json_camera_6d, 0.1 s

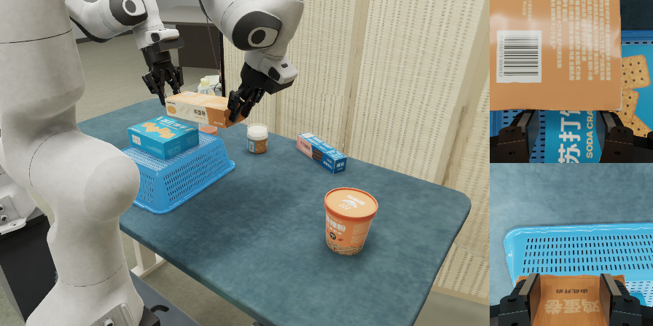R -13 -130 1001, -33 69 65, -61 37 -70, 42. L -220 -192 1135, 27 93 24, -62 36 -70, 42. Camera 626, -1 -87 -49
{"right": {"position": [-0.013, -0.130, 1.001], "rotation": [0.720, 0.626, -0.300, -0.613, 0.370, -0.699], "gripper": 0.042}, "left": {"position": [-0.220, -0.192, 1.135], "rotation": [0.740, -0.041, -0.671, -0.615, 0.362, -0.700], "gripper": 0.042}}

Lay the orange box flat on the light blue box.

{"right": {"position": [-0.081, -0.136, 1.012], "rotation": [0.724, 0.625, -0.293, -0.609, 0.379, -0.697], "gripper": 0.043}, "left": {"position": [-0.239, -0.195, 1.123], "rotation": [0.718, -0.078, -0.691, -0.622, 0.372, -0.689], "gripper": 0.042}}
